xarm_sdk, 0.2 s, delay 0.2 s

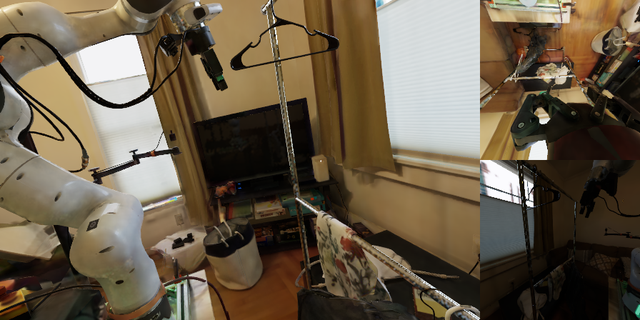R 331 170 898, 26 9 -96, 6 99 11, 89. Camera 191 -543 849, 20 95 -22, 95 -24 -19
arm.set_servo_cartesian([330.8, 169.6, 898.4, 173.6, 14.9, 175.1])
arm.set_gripper_position(850)

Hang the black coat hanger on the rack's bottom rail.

arm.set_servo_cartesian([341.5, 276.7, 985.3, 178.2, 17.8, 175.9])
